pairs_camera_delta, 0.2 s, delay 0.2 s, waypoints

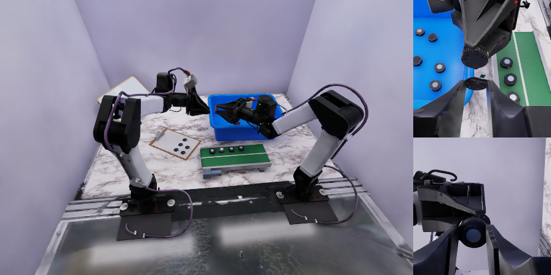R 58 -123 837, -85 -39 34, -8 75 65, 28. L 0 -122 824, 99 3 12, 7 66 -75, 22. Camera 710, 0 -73 -68

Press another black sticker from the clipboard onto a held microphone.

R: position x=-1 y=+0 z=-4 rotation rx=+0.6 ry=-1.2 rz=-0.7 grip=-14 | L: position x=+0 y=-2 z=-4 rotation rx=+0.6 ry=-0.3 rz=+0.1 grip=-10
